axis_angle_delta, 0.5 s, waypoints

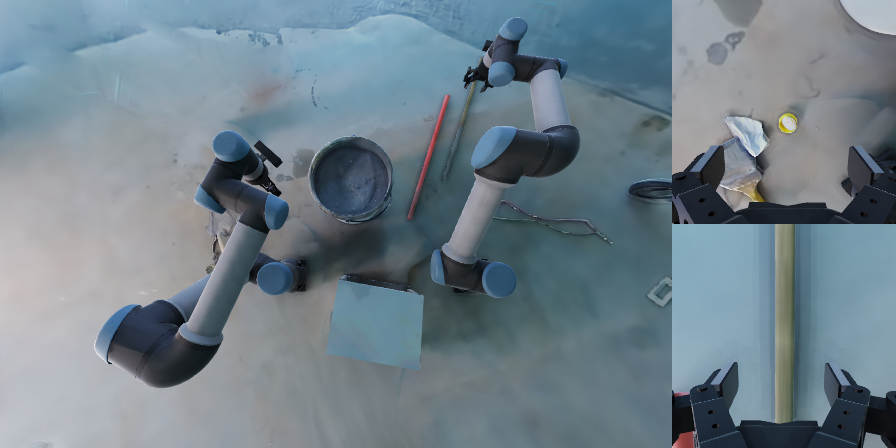R 824 -446 58, 2 -1 -100, -32 -95 0, 60. L 326 391 300, -5 4 -100, -68 -73 0, 85. Camera 73 77 1118, 14 9 -99, 0 -100 -9

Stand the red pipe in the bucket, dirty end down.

right position: -8.2 10.3 6.7; rotation: 0.02 0.94 0.34 1.0; gripper: 6.0
